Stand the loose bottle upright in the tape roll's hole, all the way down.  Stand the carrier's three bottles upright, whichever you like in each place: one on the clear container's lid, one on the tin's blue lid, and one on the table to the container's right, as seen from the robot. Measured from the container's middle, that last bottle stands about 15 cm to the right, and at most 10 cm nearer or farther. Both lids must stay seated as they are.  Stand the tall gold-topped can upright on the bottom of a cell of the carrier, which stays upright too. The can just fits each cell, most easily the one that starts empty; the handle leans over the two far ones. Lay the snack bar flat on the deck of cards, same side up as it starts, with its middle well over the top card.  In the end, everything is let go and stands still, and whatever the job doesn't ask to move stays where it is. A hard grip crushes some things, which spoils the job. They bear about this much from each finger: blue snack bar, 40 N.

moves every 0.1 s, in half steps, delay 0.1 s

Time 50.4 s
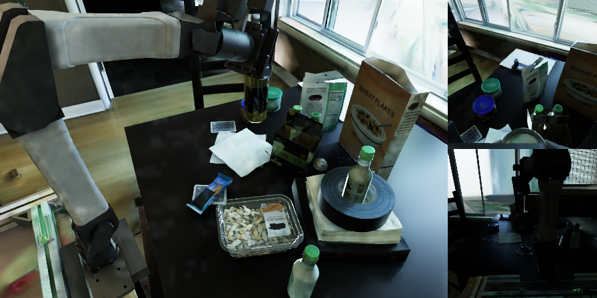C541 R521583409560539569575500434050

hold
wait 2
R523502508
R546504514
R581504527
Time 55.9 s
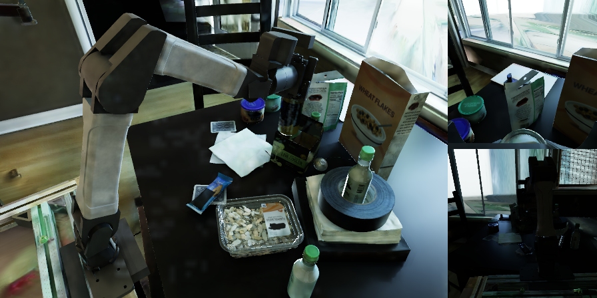C541 R547601421559524577579500439050

R490478478
R491472482
R491468486
R491468486
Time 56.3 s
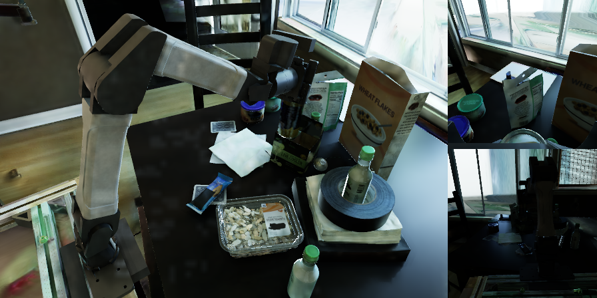C541 R547602420559525577579501439050

R491468486
R491468488
R494474490
R497486493
hold
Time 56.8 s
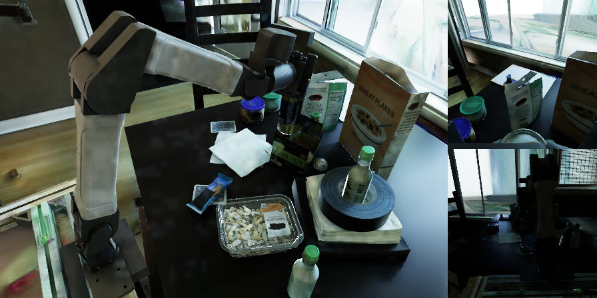C541 R546597418560523577579500438050

R502510499
R502510499
R503506501
R503504503
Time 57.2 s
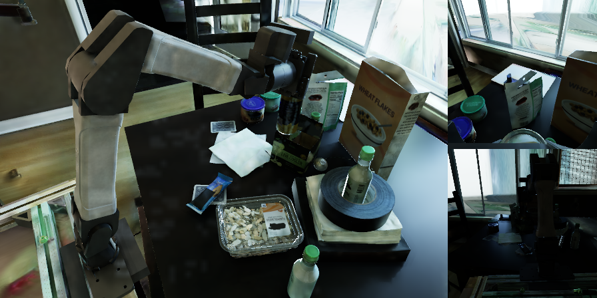C541 R546597418560525576579501438050

R503504503
R503504503
R503502503
R503502503
R501502504
R503502503
R503502503
R503502503
R501502504
R501502504
R501502504
R506508504502500499490
R507514506504500499490
R507512506
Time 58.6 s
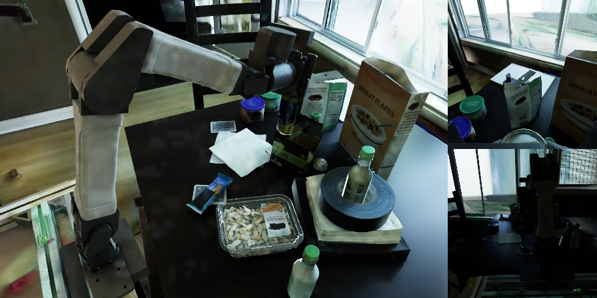C541 R546598418560525576578501438050

R504508505
R501502504
hold
hold
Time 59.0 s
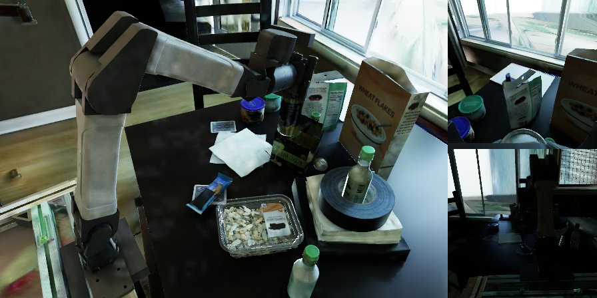C541 R546599418560525576578500438050

R499504503
R499504503
R498508501
R498510501
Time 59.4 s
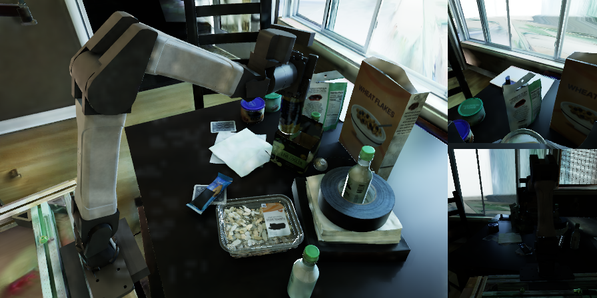C541 R547598419561522576578500438050

R499510498
R500506500
hold
hold
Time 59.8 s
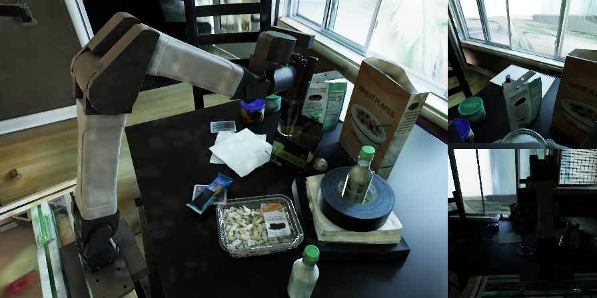C541 R547599419560523576578501438050

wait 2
R501500502
R501502502
R501508502
R503514501
R503518501
R500522500
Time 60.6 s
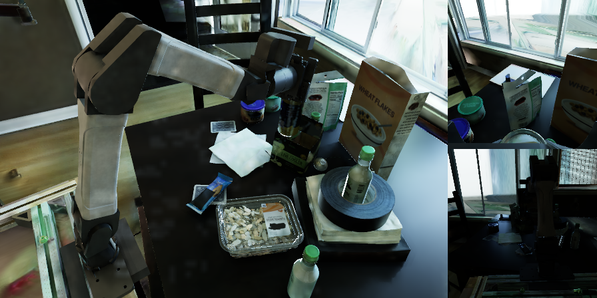C541 R547600419560523576578501438050

R500522500
R500522500
R499524498
R497526499
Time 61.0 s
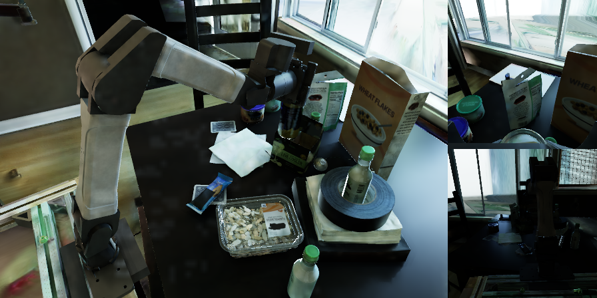C541 R547602419561522576578501438050

R497528499
R497534499
R497536499
R499530498
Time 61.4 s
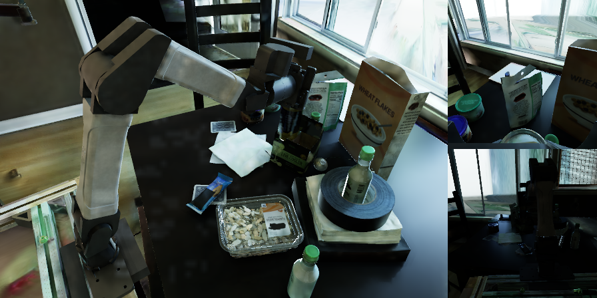C541 R547606419561523576578501438050

R497524499
R499520498
R497522499
R499524498
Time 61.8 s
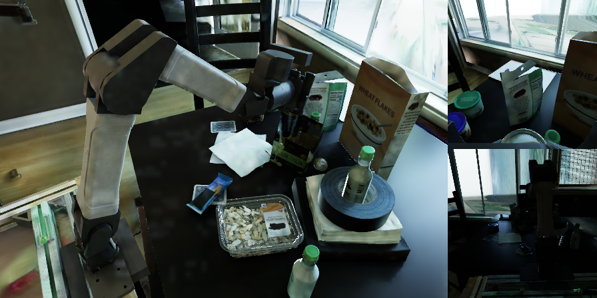C541 R547609419561523576578501438050

R499524498
R499524498
R497524499
R497524499
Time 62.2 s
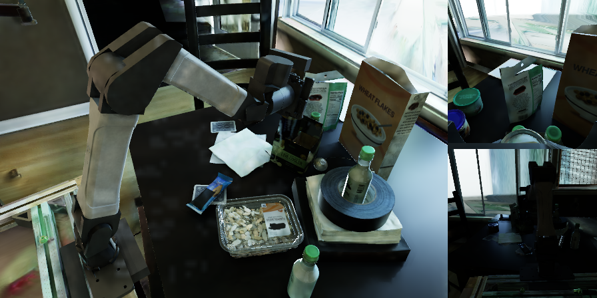C541 R547612419561523576578501438050

R497524499
R499524498
R500524500
R500522500
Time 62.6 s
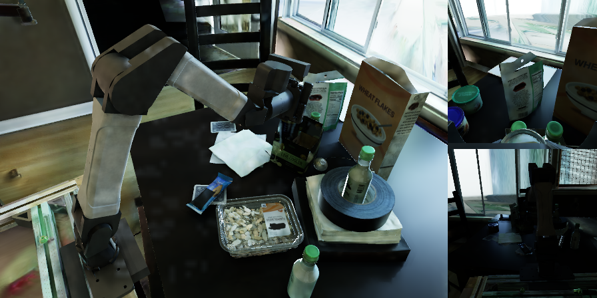C541 R547615419561523576578501438050

R499522498
R499520498
R499520498
R500520500
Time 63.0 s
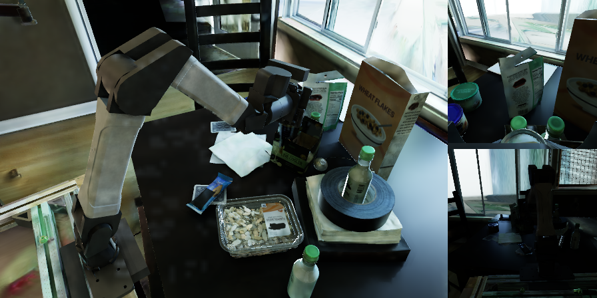C541 R547618419560523576578501438050

R500520500
R500518500
R499518498
R499518498
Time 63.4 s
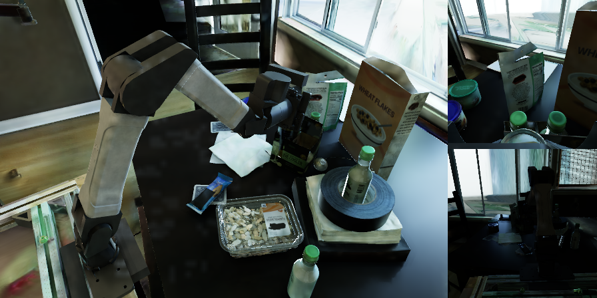C541 R547621419560524576578502438050

R498520501
R498520501
R500520500
R501520497
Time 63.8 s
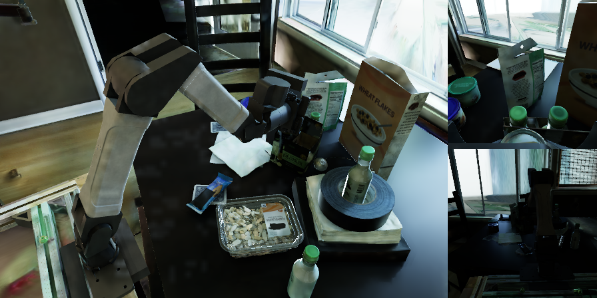C541 R547624419560524576578501438050

R499520498
R500520500
R500518500
R500518500
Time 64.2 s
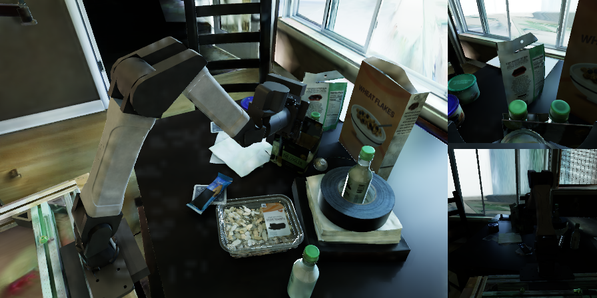C541 R547627419560524576578502438050

R500518500
R500516500
R500510500
R499510498
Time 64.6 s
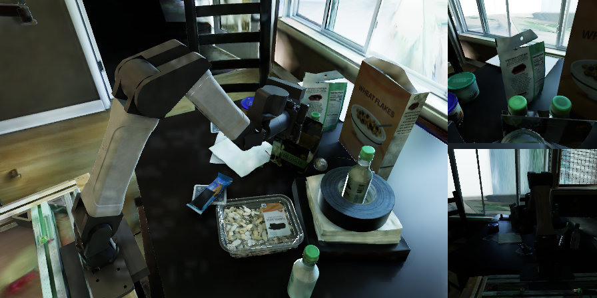C541 R547629419561523576578502438050

R499510498
R499512498
R499512498
R499510498
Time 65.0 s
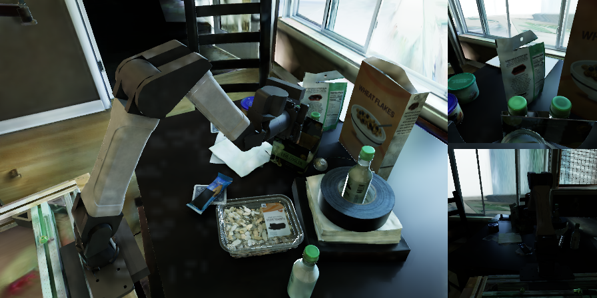C541 R547629419561522576578502437050

R497510497
R497510497
R497510497
R497510497
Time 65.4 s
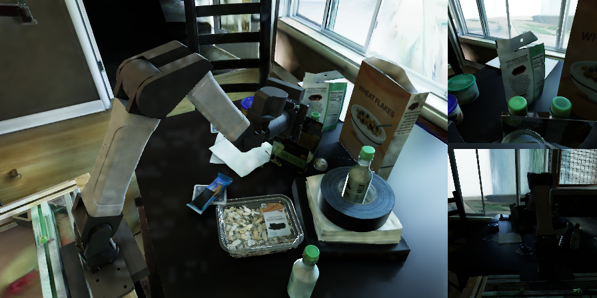C541 R547629419561521576578501438050

R497510499
R497510499
R499510496
R499510496
R499510498
R497510499
R497510499
R497508499
R499508498
R499508496
R499508496
R497508499
R497508499
R499508498
R499508496
R499508498499500503516
R499508498499500503516
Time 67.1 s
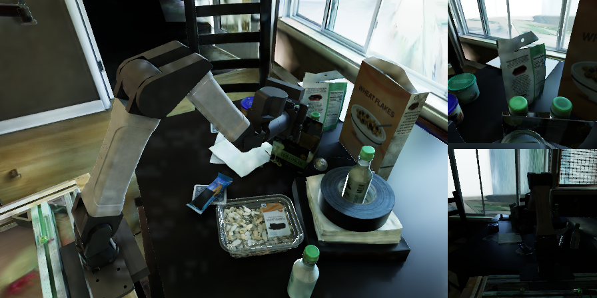C541 R547629419560521577578501438050

R499508498499500503515
hold
R498492501
R498488501
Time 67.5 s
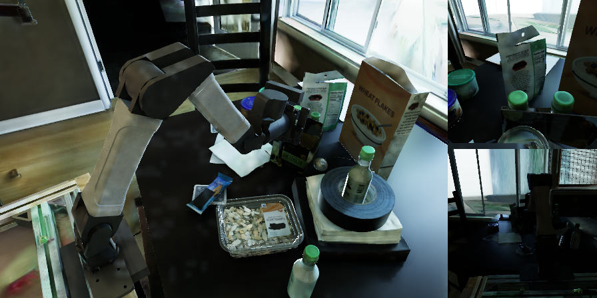C541 R547631419560523577579500438064

R498490501
R492456497
R488422492
R492376490504500499500
R498332494509500490500
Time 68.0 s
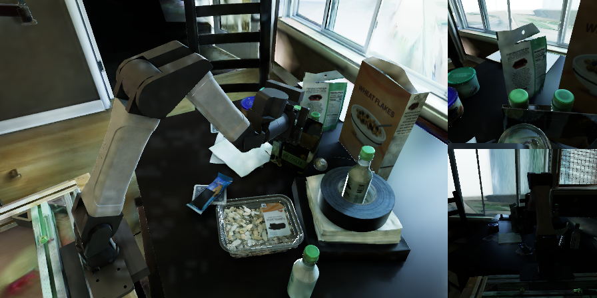C541 R546629418560525576579501438064

R499332492509500490500
R498350490508500493500
R496394491500500500483
R495432491496500506483
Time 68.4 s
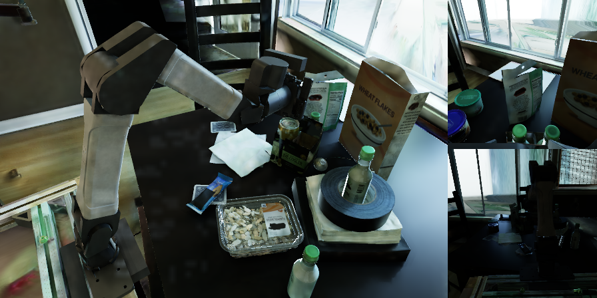C541 R545608417561520577578499438060

R496476500486500514491
R495506504482500520507
R497506508477500519500
R499508509477500518500
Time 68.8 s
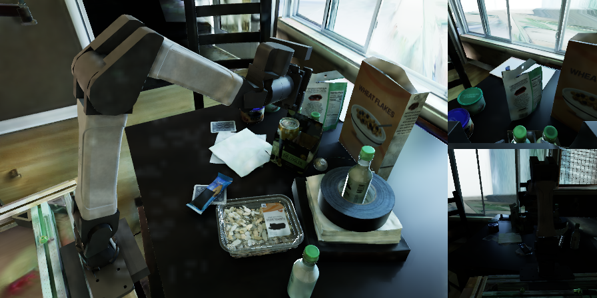C541 R545605417560528575578501438044

R498518511475500518500
R494530513475498518500
R490532508480498514500
R491524504485498510500
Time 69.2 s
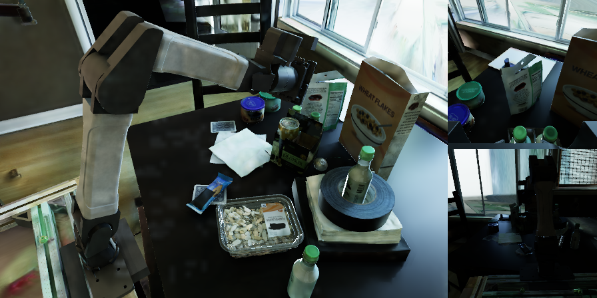C541 R546605418558538572578501437044

R494514500491500505500
R500502504
R503496507
R504494509
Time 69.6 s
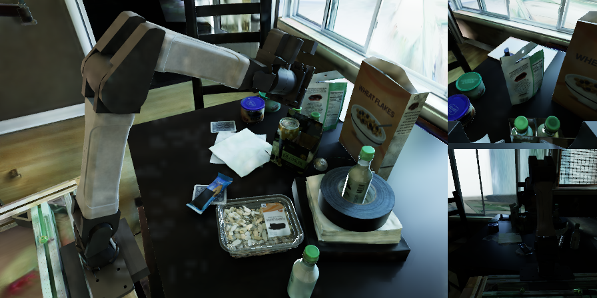C541 R545608417556544570578502437044

R502494510
R501496508
hold
hold
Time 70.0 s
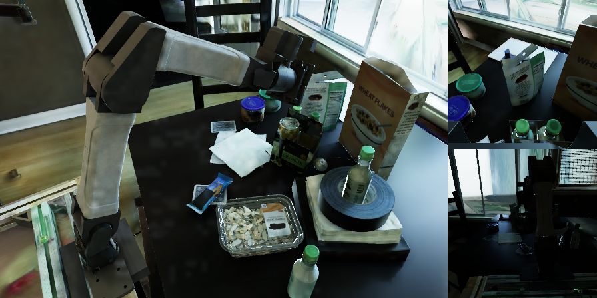C541 R545608418556544570578501437044

hold
hold
hold
hold
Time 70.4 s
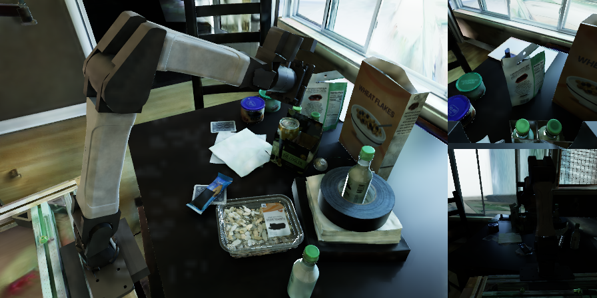C541 R545608418556544570578501437044

R512506515500498500500
R522516530500496500500
R532526545502494499500
R531536552500492500500
R522536547500492500500
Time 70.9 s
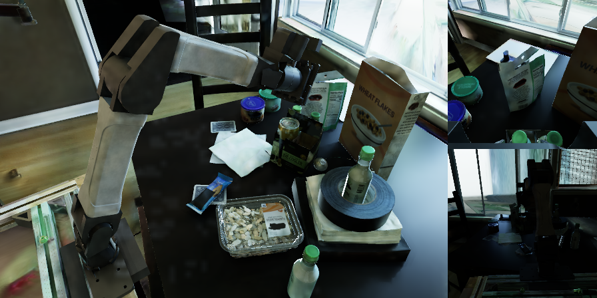C541 R550610423556544571578500438044

R515532539502492499500
R505530524502494499500
R504528516504496499500
R502526512505496496500
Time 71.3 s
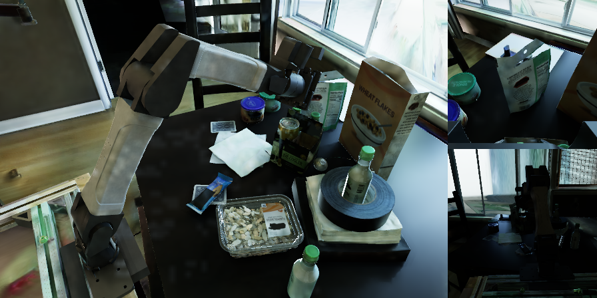C541 R552618427554546571579500439044

R502526512507496495500
R501516513507496495500
R497512510507496495500
R494514507505496496500
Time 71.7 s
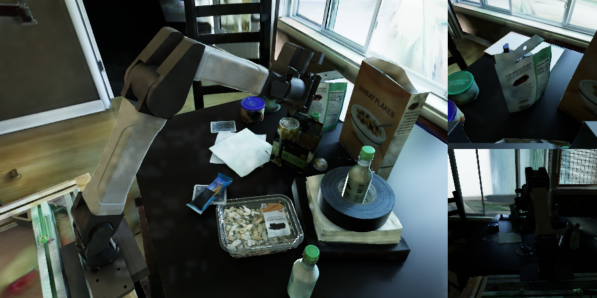C541 R553620428554545571579500439044

R494512507506496498500
R493514505
R493512505
R493512505
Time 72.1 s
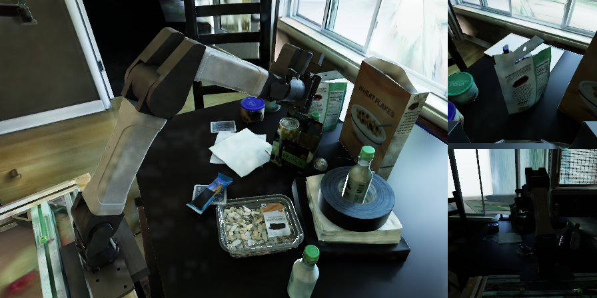C541 R553621428555544571579500439044

R493506505
R498498505
R498498505
hold
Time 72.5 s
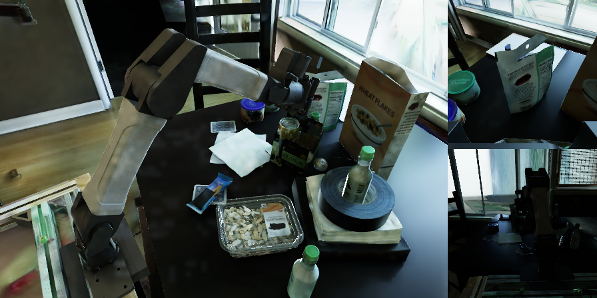C541 R553622428554543573580500440044

hold
hold
hold
hold
R499502498498500501460
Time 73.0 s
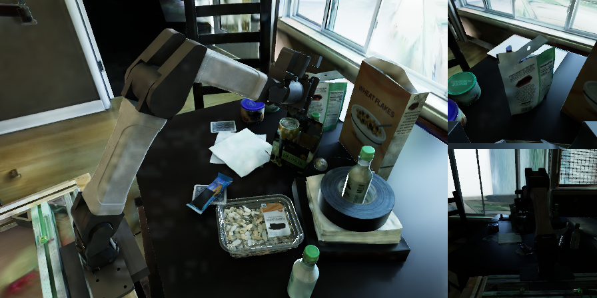C541 R553622429553542573581500441044

R499502498498500501460
R499502498498500501468
R501502497498502501478
R501502497498502501478
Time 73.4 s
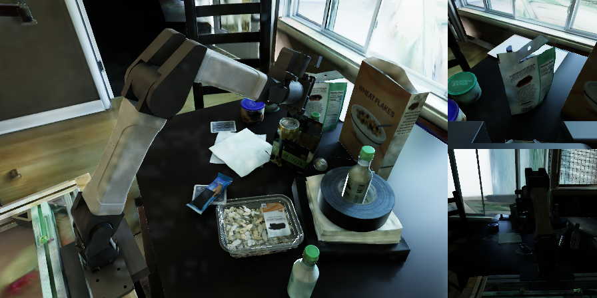C541 R552622429553542573581500441023

R501502497498502501478
R503480501
R507456506
R509430507
R510404509501500497490
R509364507506500493490
R508334505509500490490
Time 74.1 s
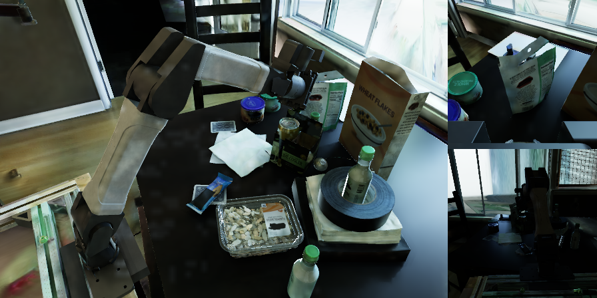C541 R553619430552547572581501441023

R507308506513500489490
R503290503514500486490
R496298501516500485490
R491318499516500485490
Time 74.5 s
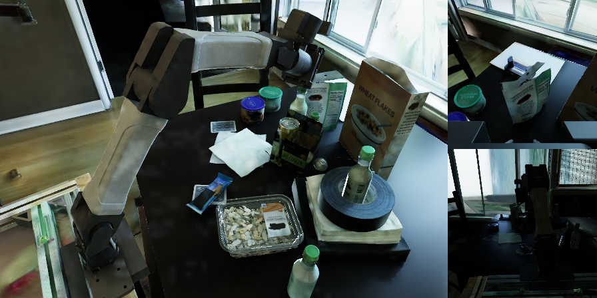C541 R554602431552546572581501441023

R473352508517500487490
R460370518517500487490
R430388535520502486490
R409386548524502480490
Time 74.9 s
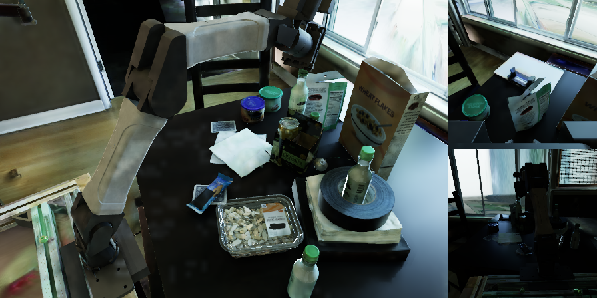C541 R552593433552544573581501442023

R405390564526502477490
R418394581528502478490
R441414604524502480490
R457436611520502484490
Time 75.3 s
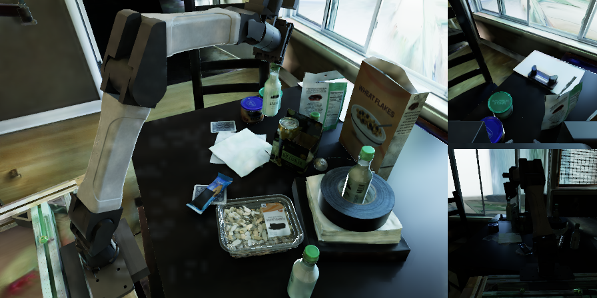C541 R534593445548544576584501446023

R472460622515502488490
R477484629508502493490
R482502603503504497490
R484508577500504500490
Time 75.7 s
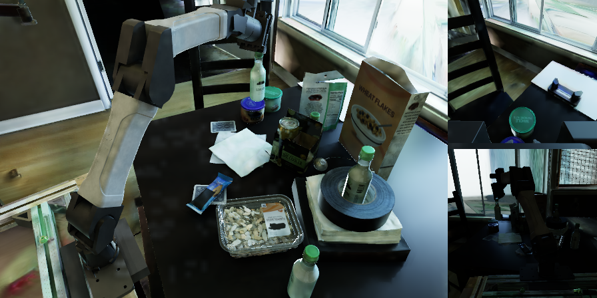C541 R526595467546540579587500450023

R499506543500508500490
R516498526506510498490
R521478505507510495490
R525458497510510494490
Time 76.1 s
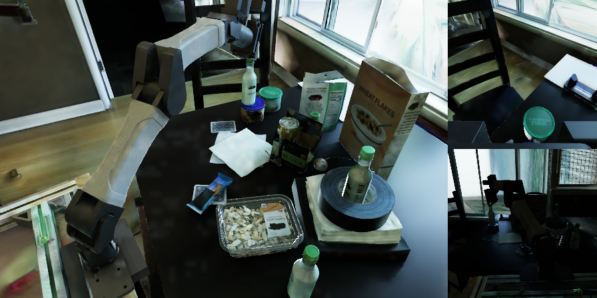C541 R521606478543545578588500452023

R524446495510510494490
R522446496510508494490
R522446496512508493490
R520446497512508493490
